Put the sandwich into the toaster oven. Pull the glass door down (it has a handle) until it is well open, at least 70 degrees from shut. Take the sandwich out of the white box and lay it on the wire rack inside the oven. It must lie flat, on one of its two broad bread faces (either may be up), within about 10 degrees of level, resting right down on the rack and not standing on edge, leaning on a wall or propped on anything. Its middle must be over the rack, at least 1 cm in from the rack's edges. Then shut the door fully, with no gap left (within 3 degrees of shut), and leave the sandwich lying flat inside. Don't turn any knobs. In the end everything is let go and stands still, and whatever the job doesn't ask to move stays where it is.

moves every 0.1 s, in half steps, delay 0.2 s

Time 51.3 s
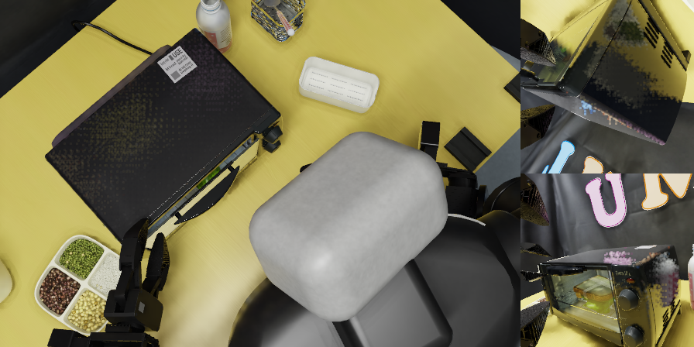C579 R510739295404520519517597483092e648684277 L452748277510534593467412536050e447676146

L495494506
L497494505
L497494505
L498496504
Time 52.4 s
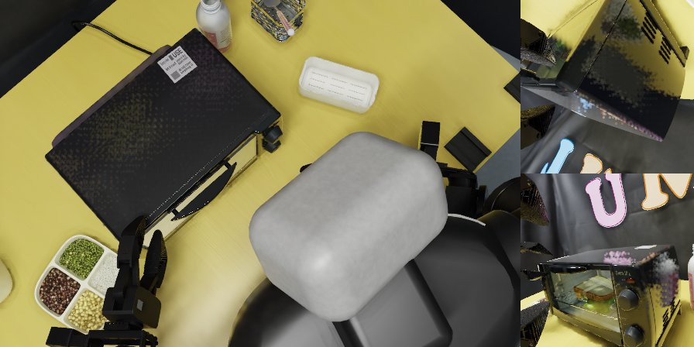C579 R510739295404520519517597483092e648684277 L451747278509533594467412534050e448676146

L527462449
L529460445
L529460445
L518476464
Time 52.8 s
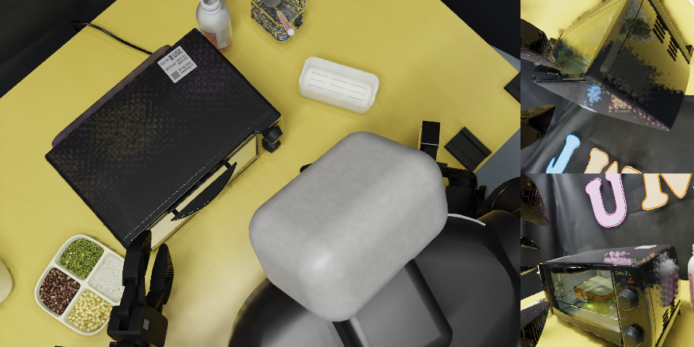C579 R510739295404520519517597483092e648684277 L455740270509532594467412534050e455666142

L505494485
hold
hold
hold
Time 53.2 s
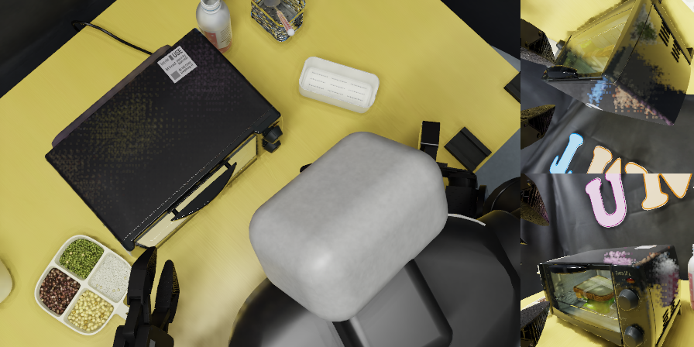C579 R510739295404520519517597483092e648684277 L458736265509533594467412534050e460657141

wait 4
Re500500500
R498500504509496500500e499502502
R497500505521490499500e498504504
R497504510532486498500e496506507
R498510513539482497500e496510509
R499520515546478493500e495512511
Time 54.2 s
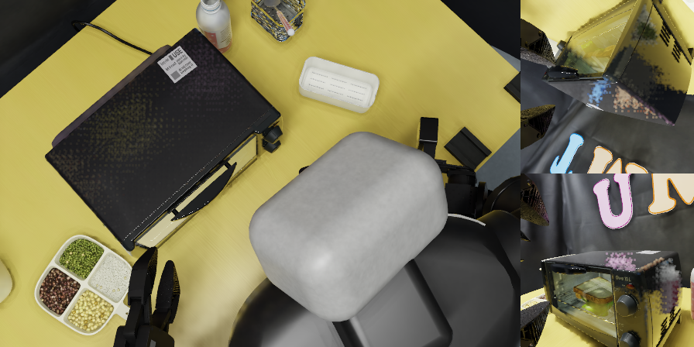C579 R509739296403518515518598497092e647684277 L458736265509533594467412534050e461657141

R503532521552476490500e494512513
R509544527555474487500e493512514
R517556537560474482500e492512516
R526568551561474476500e492512516
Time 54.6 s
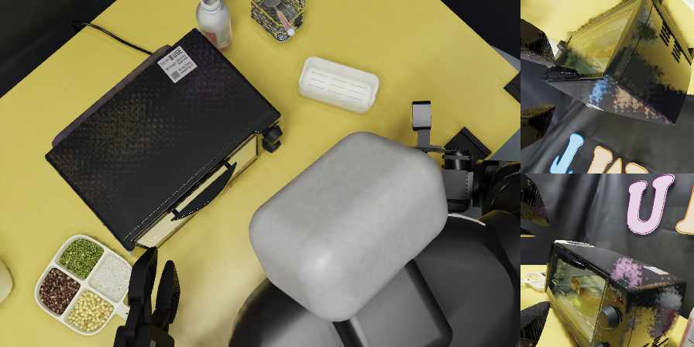C579 R510744298402521504521591535092e646686280 L458736265509533594467412534050e461657141

R533578565560474473500e491512518
R544582584559478471500e491512518
R554584600558482468500e491510518
R561580612555484465500e491510518
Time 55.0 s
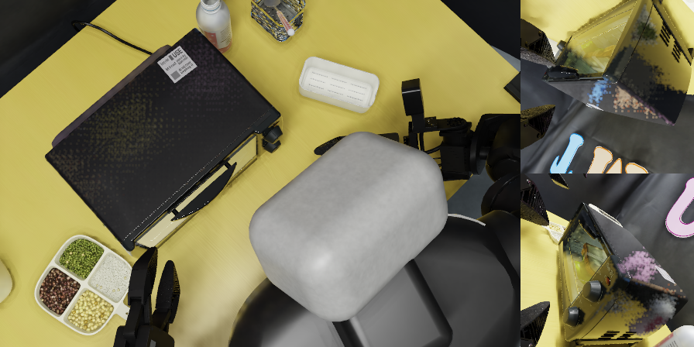C579 R516760309408538498525563573092e645689283 L458736265509533594467412534050e461657141

R566572621549488464500e491510518
R567556626545492466500e492508516
R569546623540496468500e493506514
R566534610534498472500e494504513
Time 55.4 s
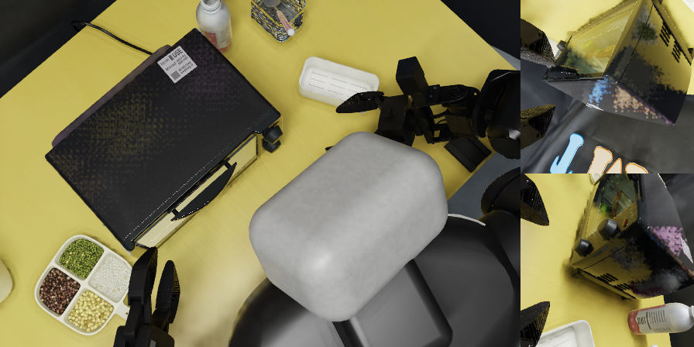C579 R528774328418557505527530591092e643690286 L458736265509533594467412534050e461657141

R557522592527500477500e496504509
R545512571520502483500e496502507
R527506544512502490500e497502505
R512502521504500495500e498502504
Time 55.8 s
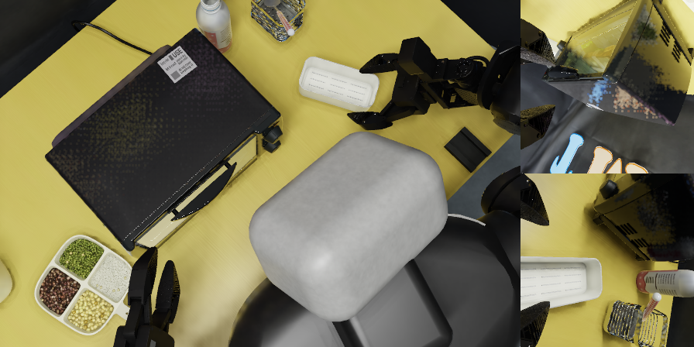C579 R541781349431570519529503596092e642691288 L458736265509533594467412534050e461657141

R505502509
hold
hold
hold
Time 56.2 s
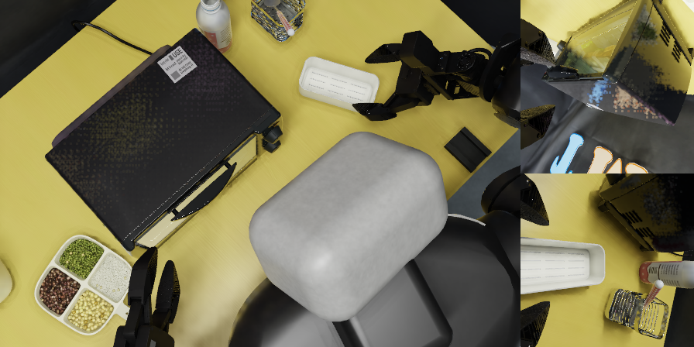C579 R542781352432570521529500596092e642691288 L458736265509533594467412534050e461657141

R503504499
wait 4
R497508501
R496516503
R495518502
R495516502
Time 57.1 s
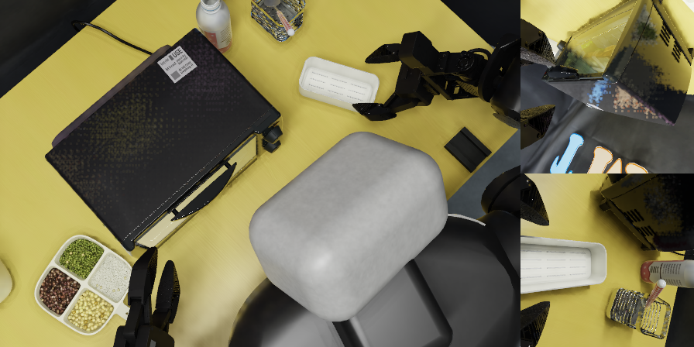C579 R542783352432571521529500596092e641693288 L458736265509533594467412534050e461657141

R493514501
R495512502
R495510502
R495508502
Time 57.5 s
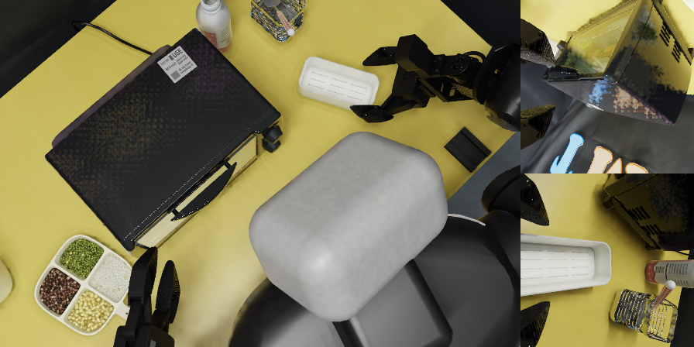C579 R542786352432571521529500596092e640696288 L458736265509533594467412534050e461657141

R495508502
R495508502
R496508503
R497506501
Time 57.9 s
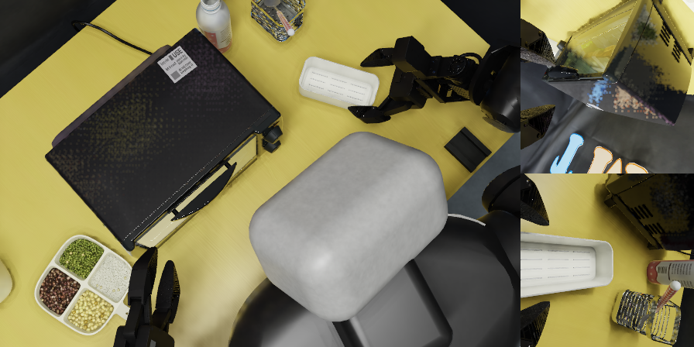C579 R541788353432571521529500596092e639697288 L458736265509533594467412534050e461657141

R497506501
R496504500
R496504500
R497504501
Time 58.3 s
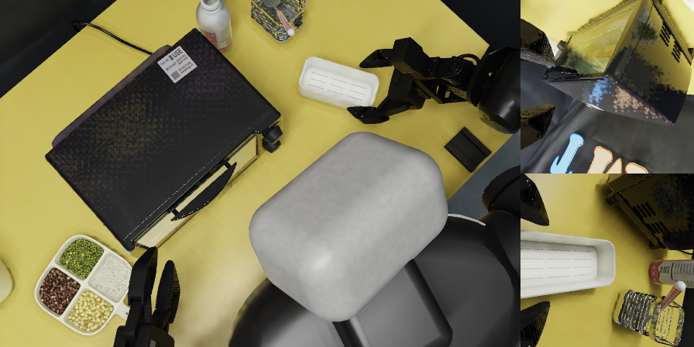C579 R541790353432571521529500596092e638699288 L458736265509533594467412534050e461657141

R497506501
R496506503
R495506502
R495506502
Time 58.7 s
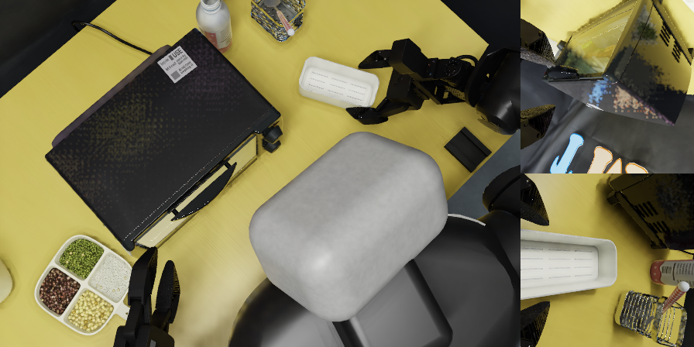C579 R540791353432571521529500596092e637700287 L458736265509533594467412534050e461657141

R496506500
R497504501
R497500501500500500476
R497498501500500500476
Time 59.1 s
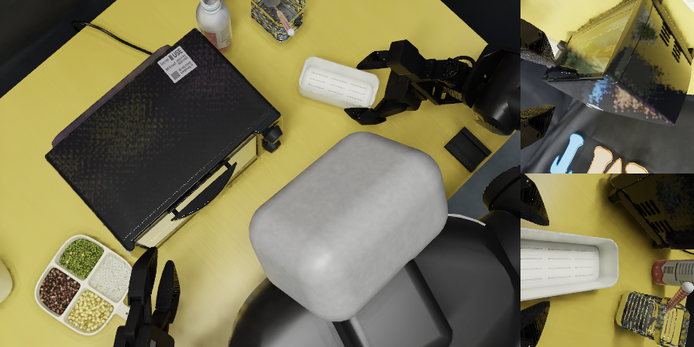C579 R540793353432571521529500596092e636701287 L458736265509533594467412534050e461657141

R498498499500500500479
R498496499502500501490
R498498499502500501494
R499498502500500500494
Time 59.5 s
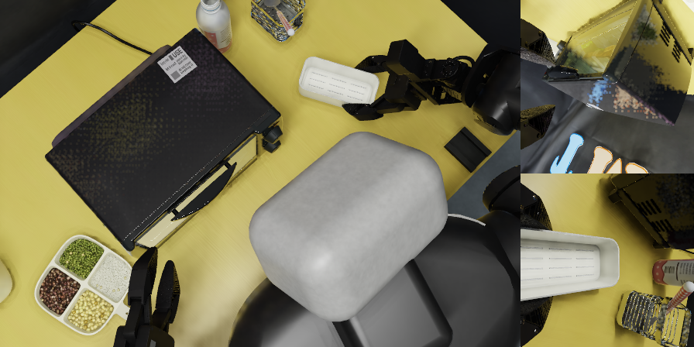C579 R540793353433571521530500596073e636701287 L458736265509533594467412534050e461657141

R499498502500500500494
R499498502500500500504
hold
hold
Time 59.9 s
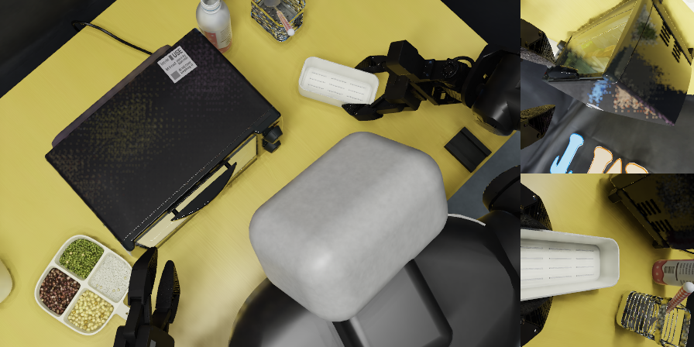C579 R540792353433571521529500596073e636701288 L458736265509533594467412534050e461657141

hold
R503498508499494502500
R506496514500490500500
R510500516501494498500
R505500513500494500500
R507502512500492500500
R508500515503492499500
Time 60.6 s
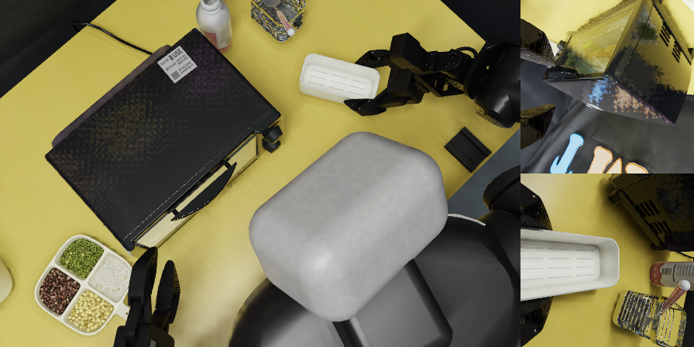C579 R540792355431570517524501597073e636701290 L458736265509533594467412534050e461657141

R507502512501494498500
R505502512500494500500
R507502512500494500500
R506504510500494500500
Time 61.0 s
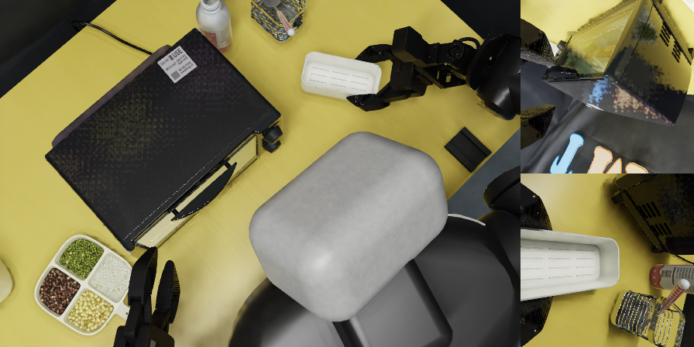C579 R541791358430570513519500598073e635701292 L458736265509533594467412534050e461657141

R505504509500494500500
R505504509
R505504509501496498500
R504504506
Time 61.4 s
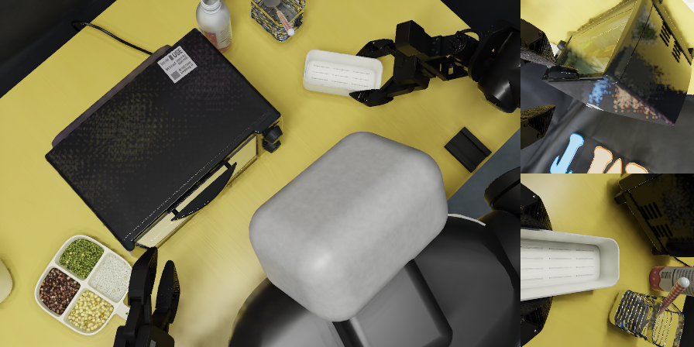C579 R542791359429570511515500599073e634701293 L458736265509533594467412534050e461657141

R503502508500496500500
R502504505
R504504506500496500500
R503504504500494500500
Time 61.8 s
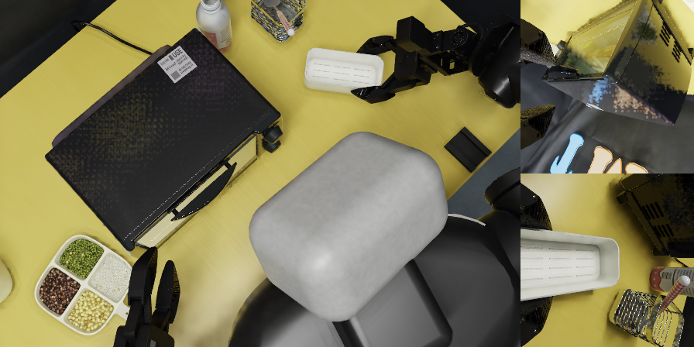C579 R543791361429570509512500599073e633702294 L458736265509533594467412534050e461657141

R505504509
R503504508500496500500
R504504506500494500500
R504504506
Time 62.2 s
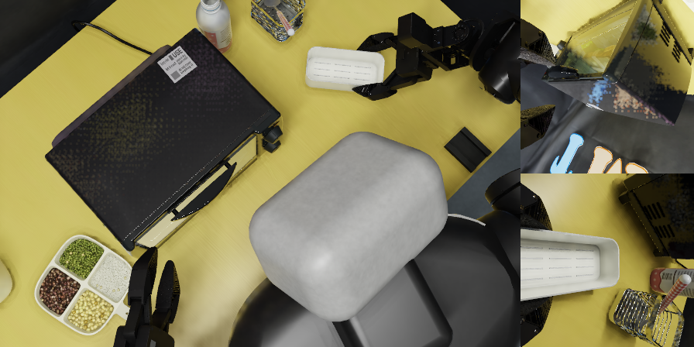C579 R543792362429570506509500600073e632703295 L458736265509533594467412534050e461657141

R503504504499500497519
R500504500498500499519
R498502499500498500516
R501502498500500500507
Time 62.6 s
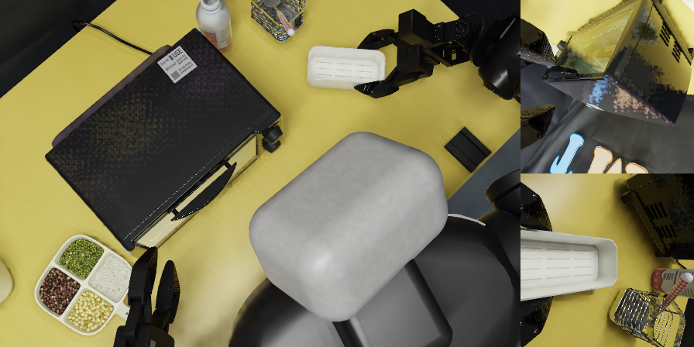C579 R544792363429570505507500600084e631703296 L458736265509533594467412534050e461657141

R503504499
hold
hold
hold
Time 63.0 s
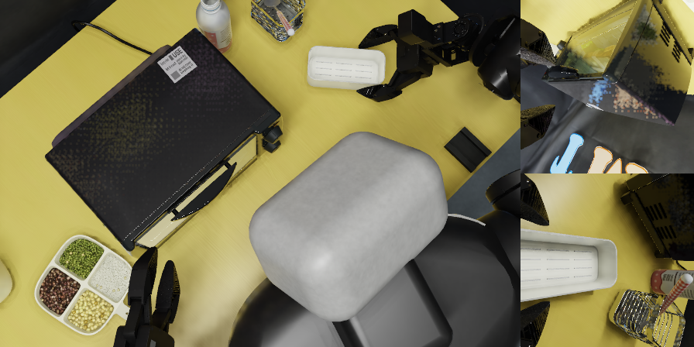C579 R544792363429570505507500600092e631703296 L458736265509533594467412534050e461657141

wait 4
R503488499
R505476498
R509456500
R513446502
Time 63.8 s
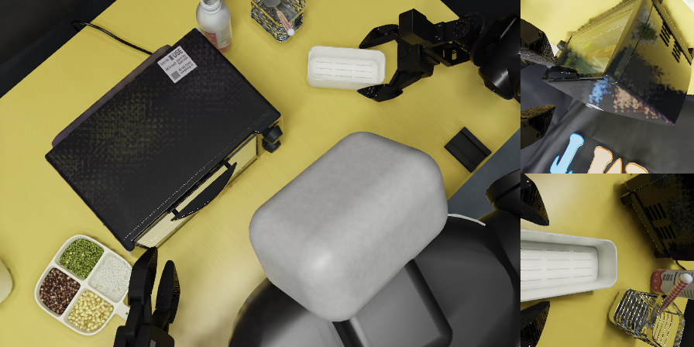C579 R544790363429570505507501600092e632701296 L458736265509533594467412534050e461657141

R514440503
R515440501
R519436498
R523434498
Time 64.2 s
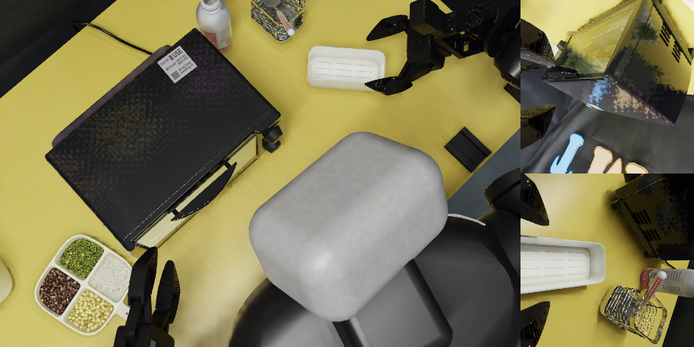C579 R547779363429570505507501600092e637692297 L458736265509533594467412534050e461657141

R528432498
R530432497
R520462496
R507492495
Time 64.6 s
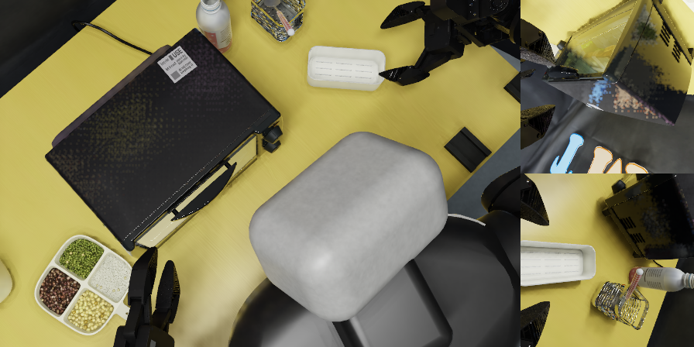C579 R551766363429570505508500600092e642680298 L458736265509533594467412534050e461657141

R500502496
hold
hold
hold
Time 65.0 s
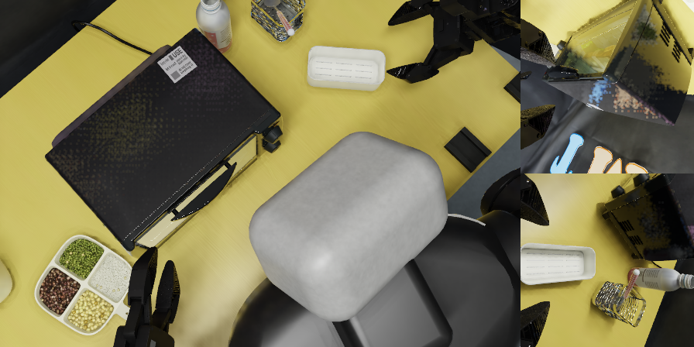C579 R553764362429571505507500600092e644674299 L458736265509533594467412534050e461657141

hold
hold
hold
hold
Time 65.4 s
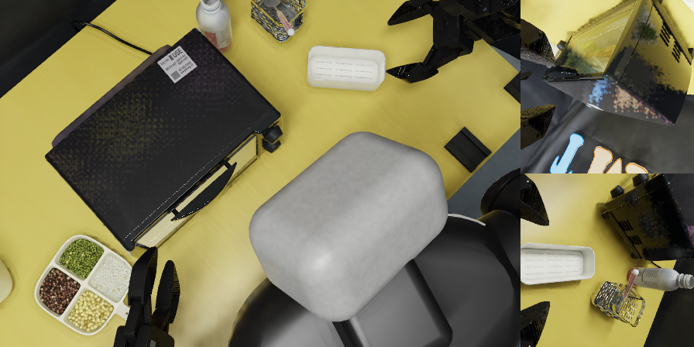C579 R553763362429570505507500600092e643674299 L458736265509533594467412534050e461657141

hold
hold
hold
hold
